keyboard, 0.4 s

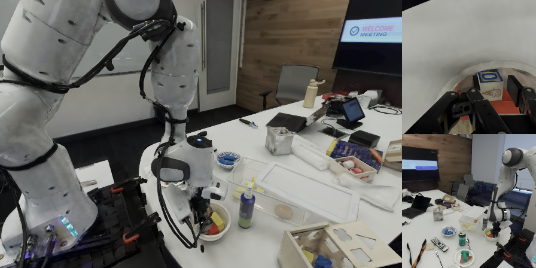R -15 603 465, -2 100 -1, -46 0 89, 39. Camera 652, -1 46 89, 100 2 0

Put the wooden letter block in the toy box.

> d1 x1
